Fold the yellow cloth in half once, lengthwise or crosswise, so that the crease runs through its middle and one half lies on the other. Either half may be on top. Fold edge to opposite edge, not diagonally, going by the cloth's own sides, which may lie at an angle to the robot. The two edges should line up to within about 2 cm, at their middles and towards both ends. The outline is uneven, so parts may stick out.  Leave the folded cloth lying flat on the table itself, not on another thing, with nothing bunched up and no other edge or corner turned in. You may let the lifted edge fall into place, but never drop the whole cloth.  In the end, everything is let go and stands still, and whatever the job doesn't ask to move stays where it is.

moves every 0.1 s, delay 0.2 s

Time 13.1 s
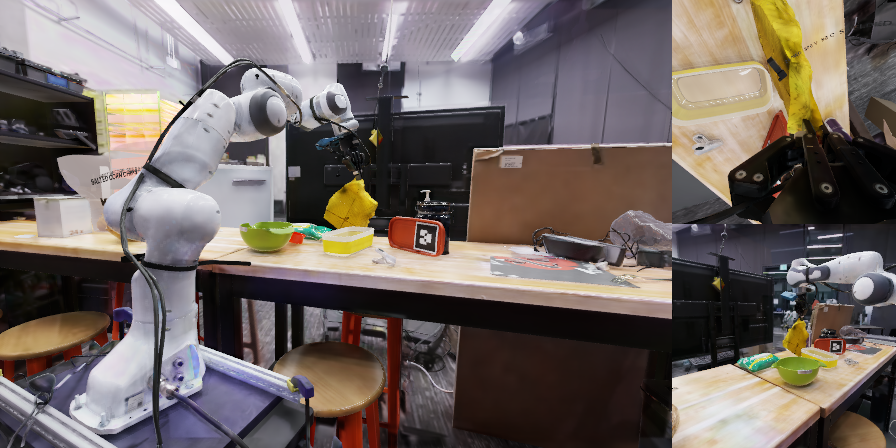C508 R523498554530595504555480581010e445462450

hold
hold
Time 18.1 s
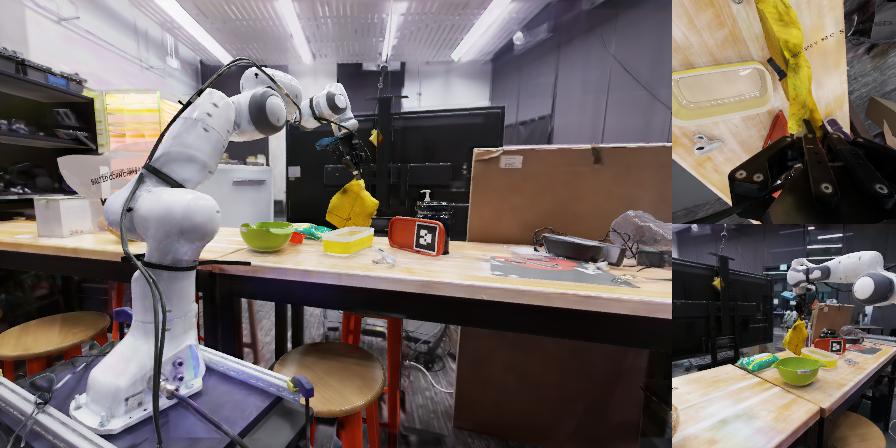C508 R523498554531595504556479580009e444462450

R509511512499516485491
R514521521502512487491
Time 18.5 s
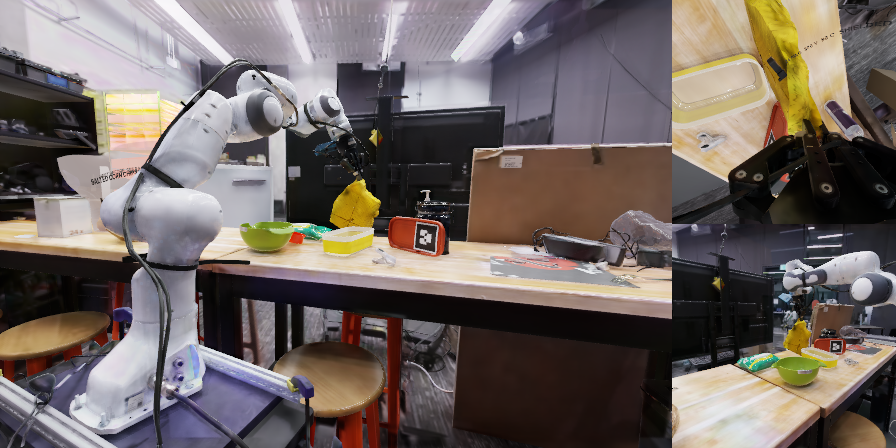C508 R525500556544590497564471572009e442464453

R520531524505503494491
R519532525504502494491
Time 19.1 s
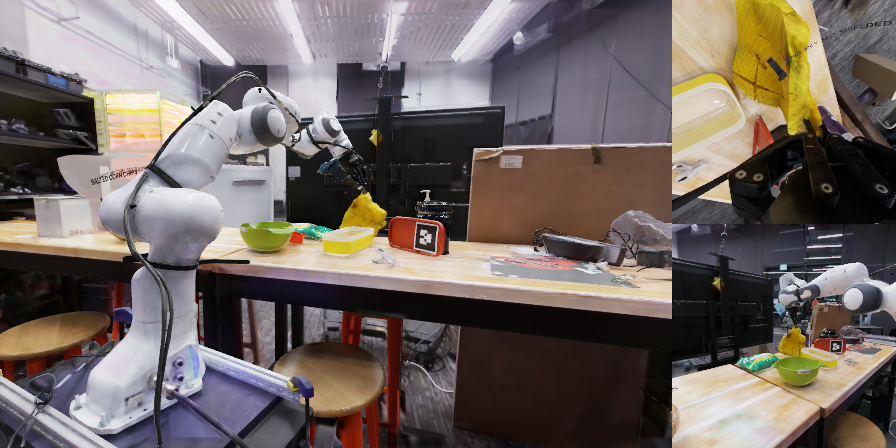C508 R531513566552586502564460566009e443470458

R509533517499501493491
R508536515498501492491
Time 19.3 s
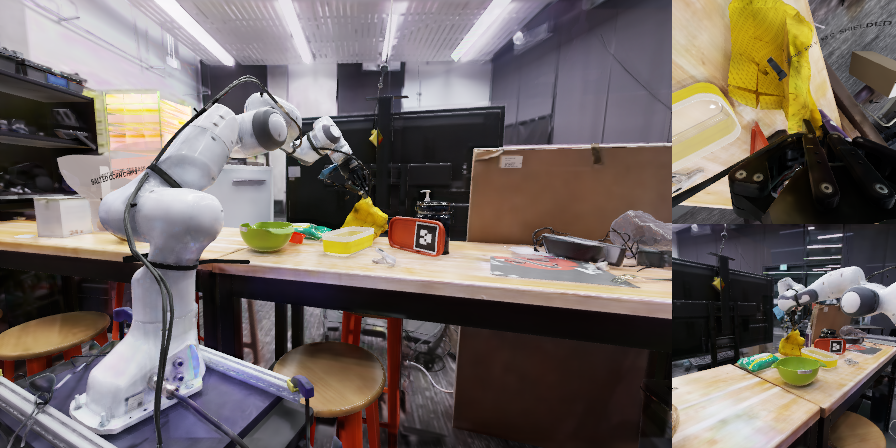C508 R532519569554584502563458565009e443472460

R501534503499500493491
R496530493500500495491
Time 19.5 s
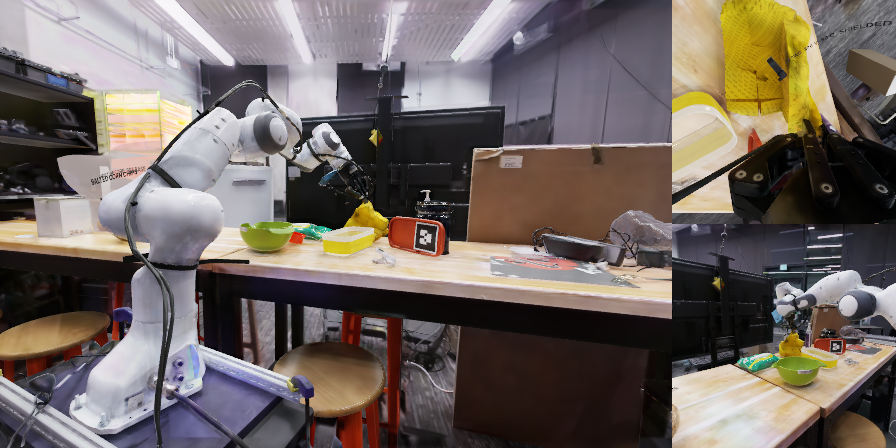C508 R533523571557582501562456565009e443475462

R494520488
R491512480505502497491
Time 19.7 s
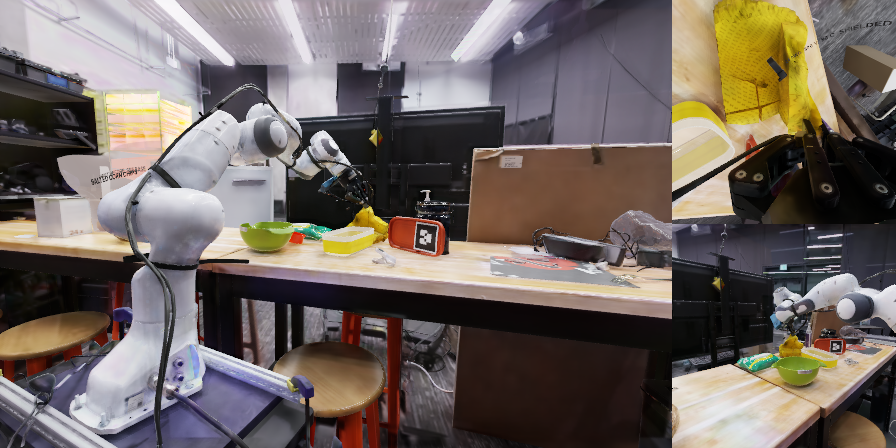C508 R533529573560580502560454566009e442475462

R490507478509502495491
R488507476511502494491
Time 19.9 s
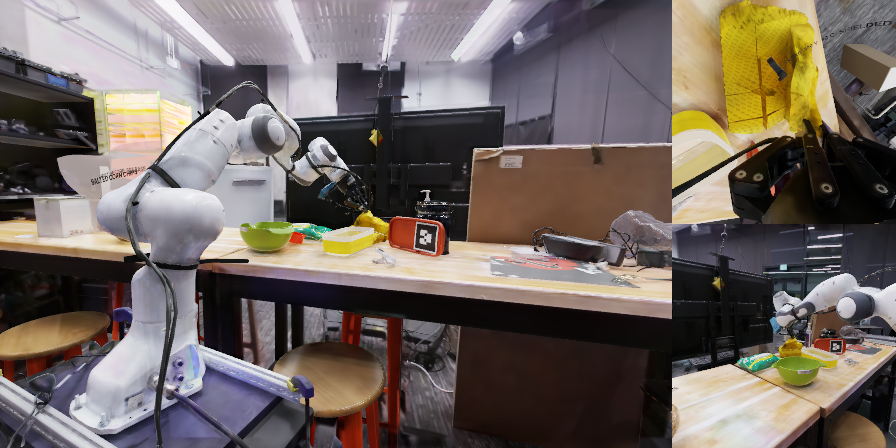C508 R533531572562579503559451565009e440473461

R486509475511502495491
R485509476510502496491
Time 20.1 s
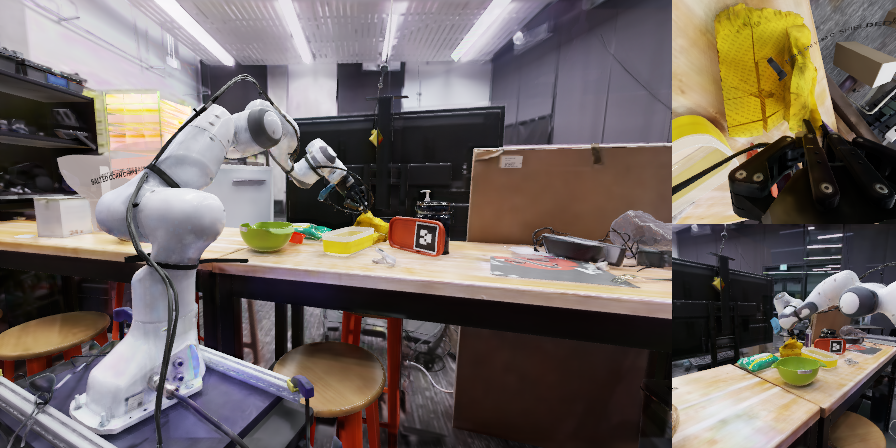C508 R533531571565575507557445561009e438468459

R486508478510502496491
R488507480509502496491
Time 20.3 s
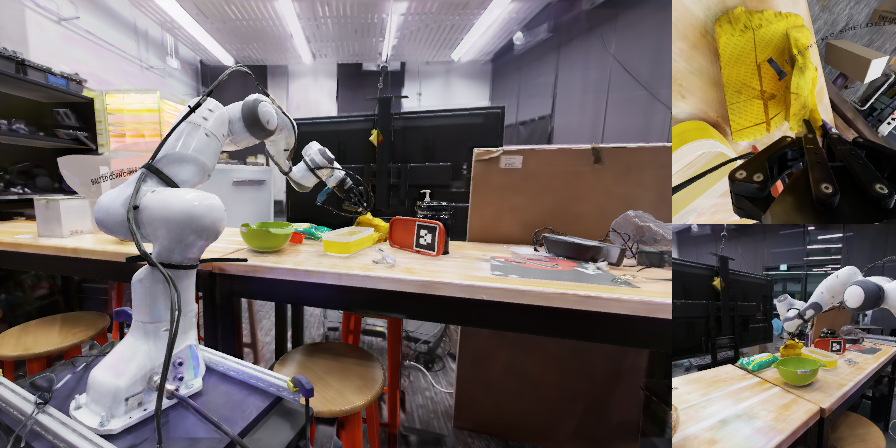C508 R531532569568573511556439557009e436464456

R490506484507502497491
R492505486504501499491
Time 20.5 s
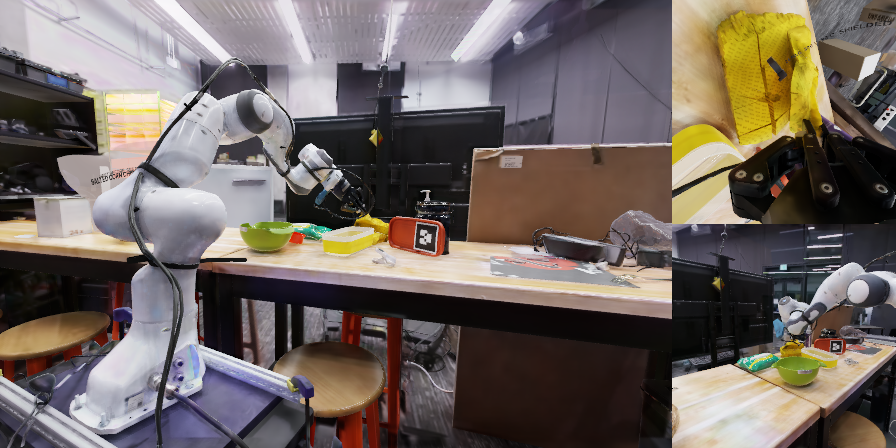C508 R530533567570570514555435553009e434461453

R493504487
R495501491
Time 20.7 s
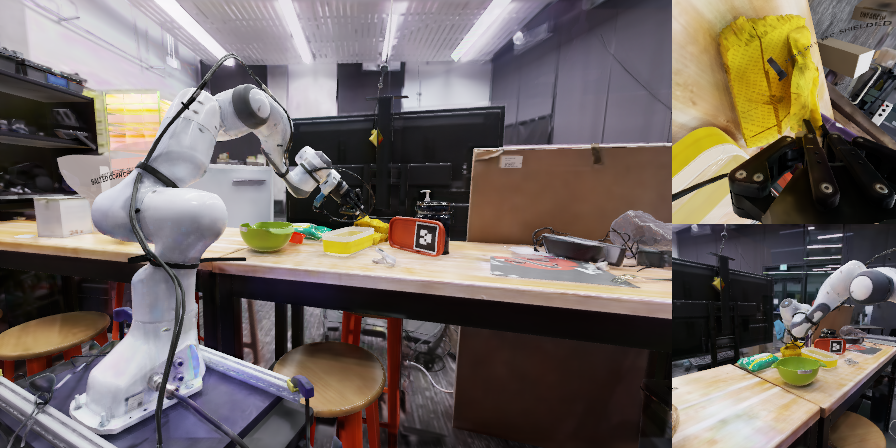C508 R529535565571569515554433550009e433460452

R497499493
R498498496
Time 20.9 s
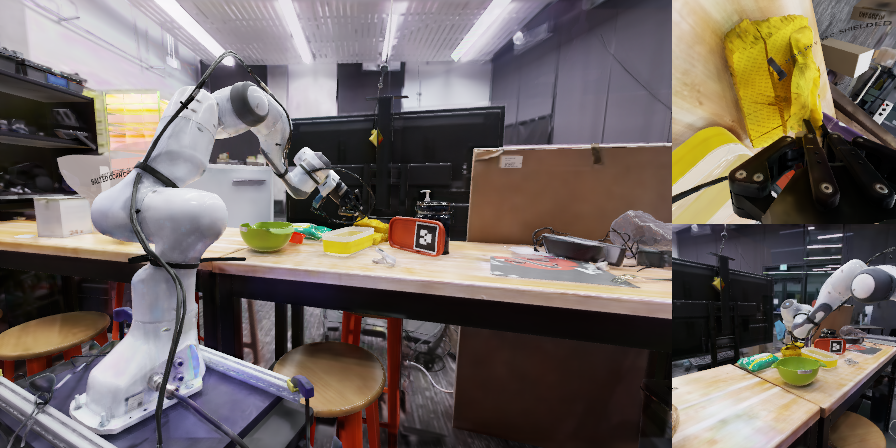C508 R528535563570569516555433550009e433459451

R499498497
R500498498
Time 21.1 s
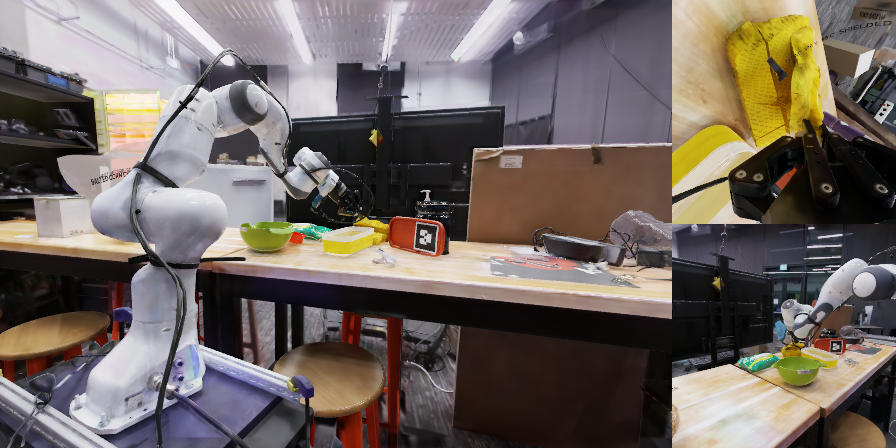C508 R528535563570569516555433550009e433458450

R500498498
R500498499
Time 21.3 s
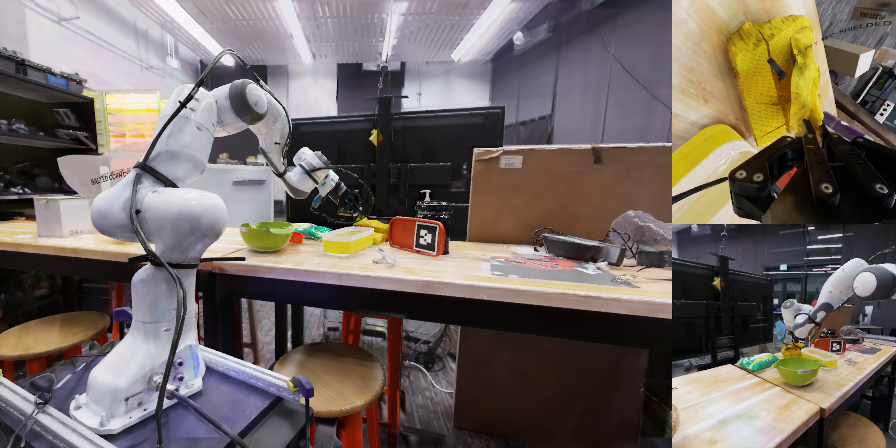C508 R527535563570569516555433550009e433458450

hold
hold
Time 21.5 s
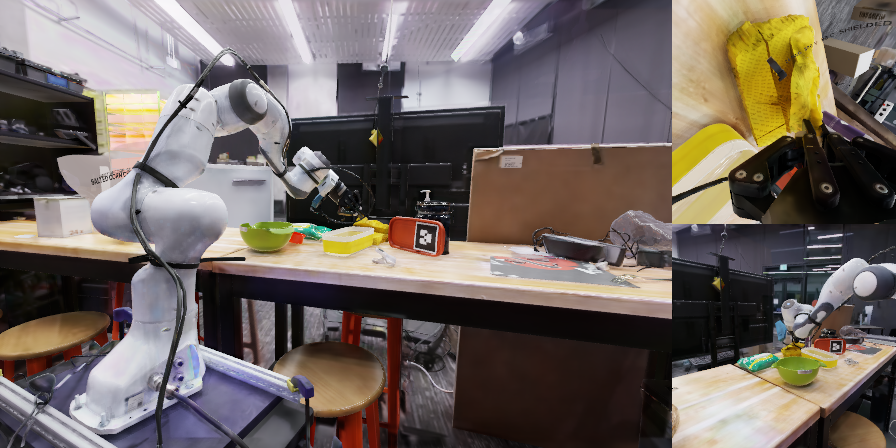C508 R528535562571569516555433550009e433458450

hold
hold
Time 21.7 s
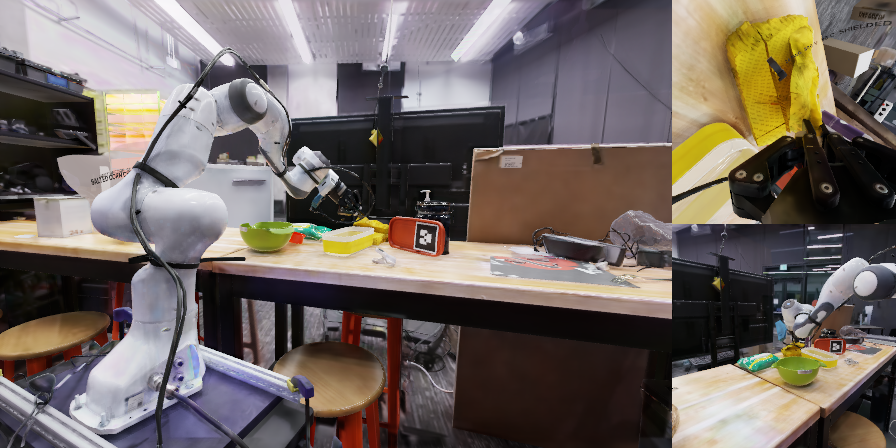C508 R527535562571569516555433550009e433458450

hold
R500501500500500500535
R500501500500500500535
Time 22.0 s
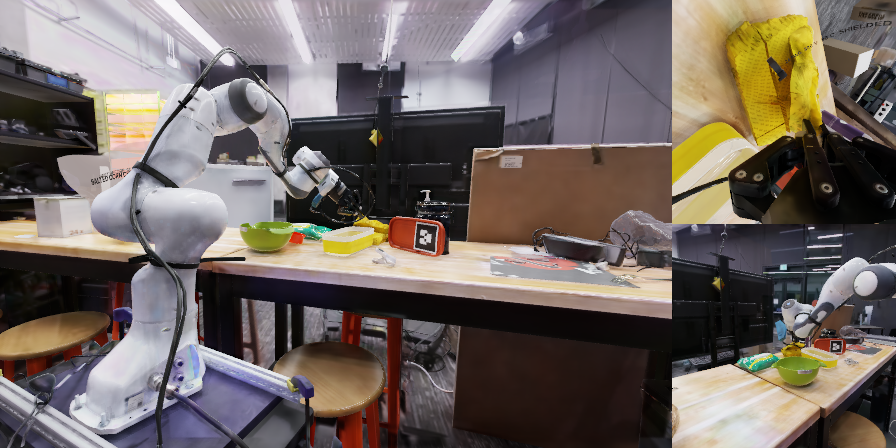C508 R527535562571569516555433550009e433457450

R500501500500500500534
R500500500500500500525
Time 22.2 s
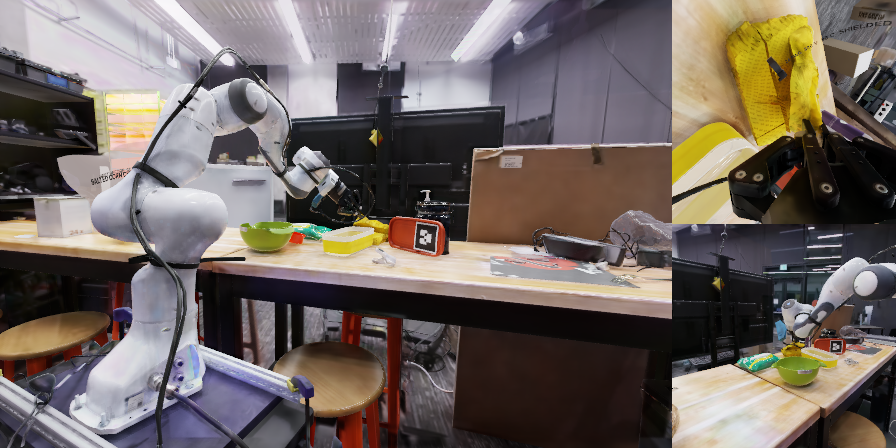C508 R527535562571569516554433550019e433457450

R500500500500500500515
R500500500500500500506
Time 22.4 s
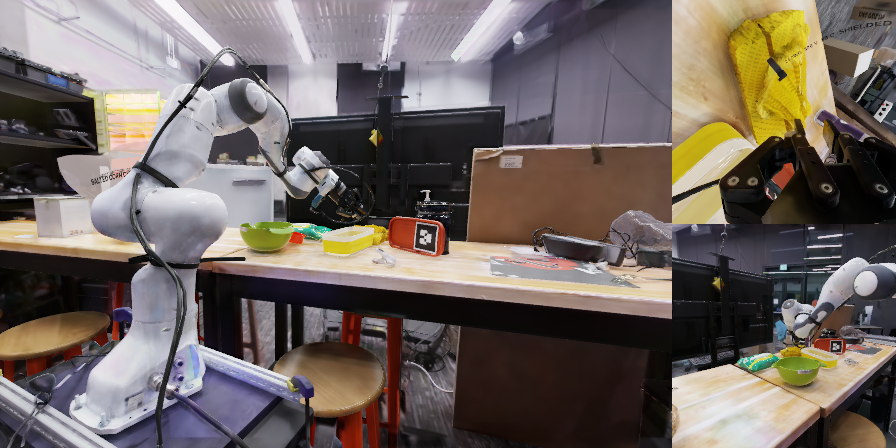C508 R527535562571569516554433550038e433457450

hold
hold
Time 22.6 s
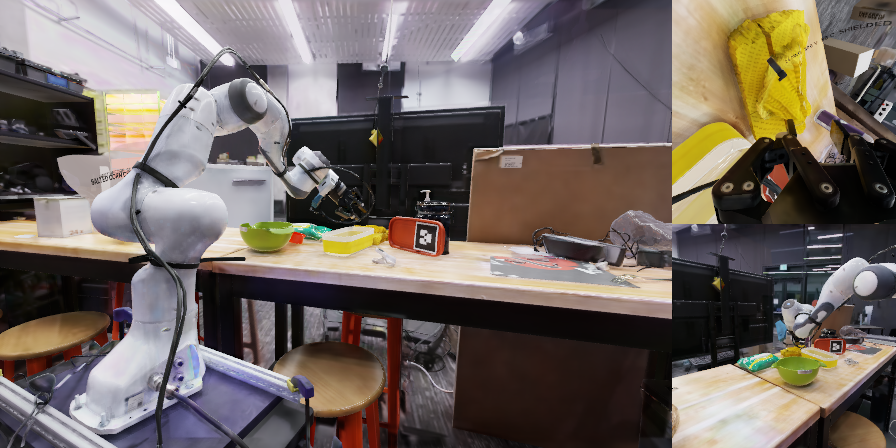C508 R527535562571569516554433550044e433457450

hold
hold
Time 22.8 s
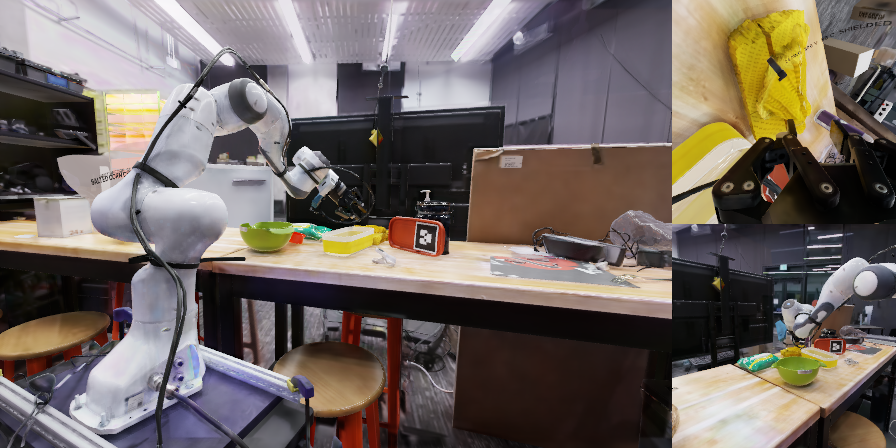C508 R527535562571569516554433550044e433457450

hold
hold
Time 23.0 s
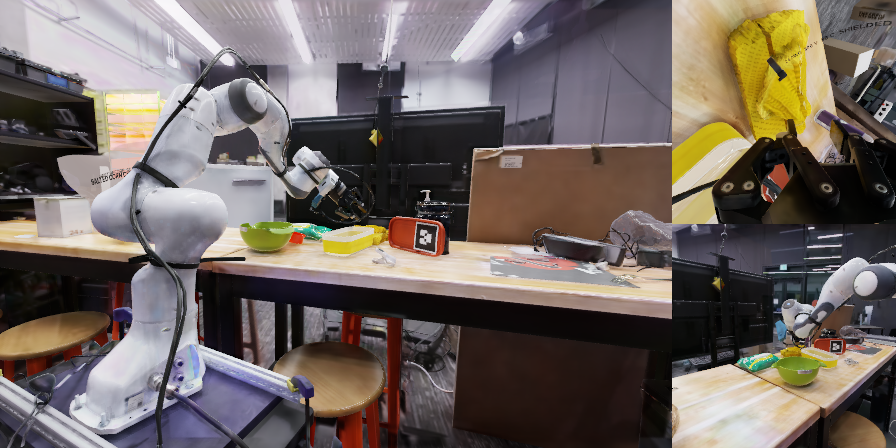C508 R527535562571569516554433550044e433457450

hold
R494487499
R489474497
R488468494498497504500
R490467489496495507500
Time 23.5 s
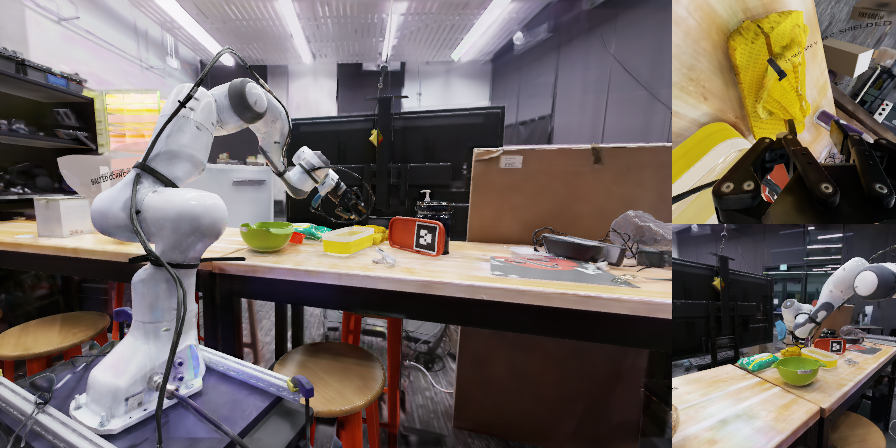C508 R527533563571569517554432549044e432457449

R493476485493491514500
R496484485491488518500
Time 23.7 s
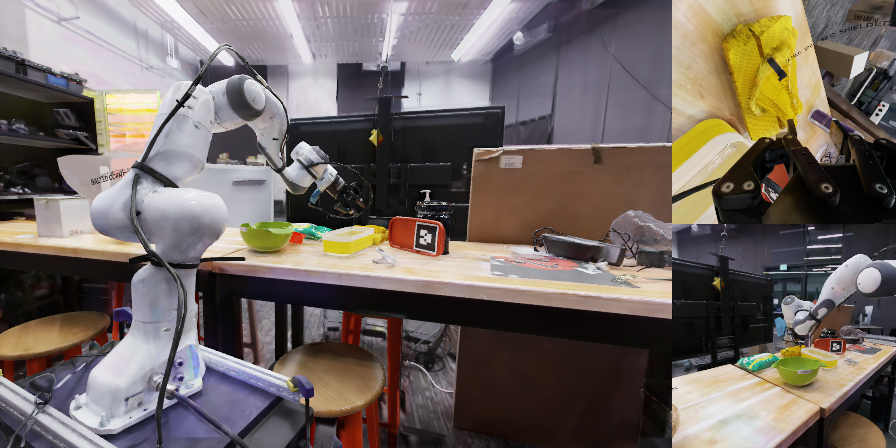C508 R525527563570569518554432551044e432455446

R500490485490486521500
R502491487489485521500
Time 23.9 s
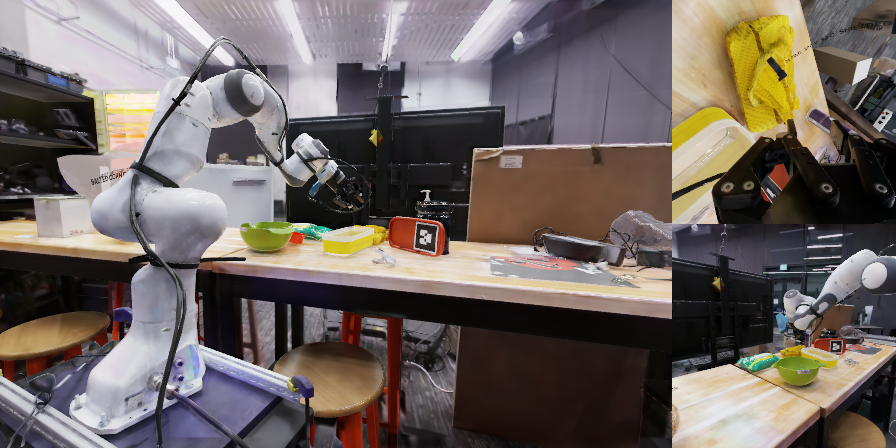C508 R525524561563575519556438555044e433453443

R502491490490484522500
R502490494490483522500
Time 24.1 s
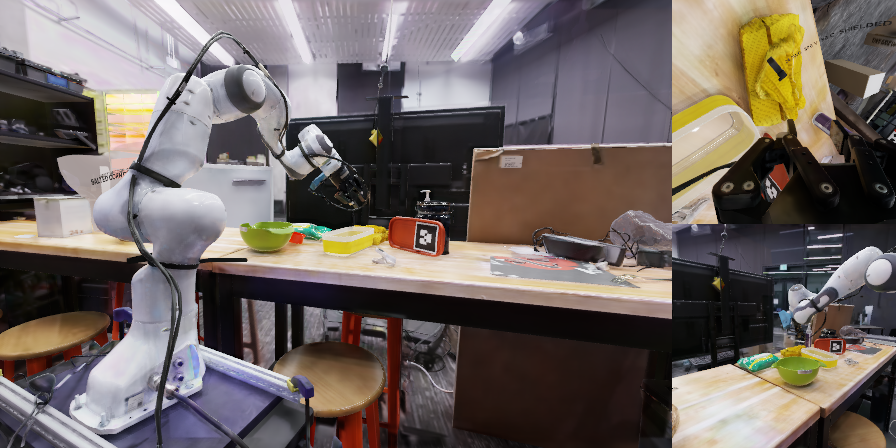C508 R525522558554582520558447562044e435452441

R502490496491483522500
R503490497491483522500
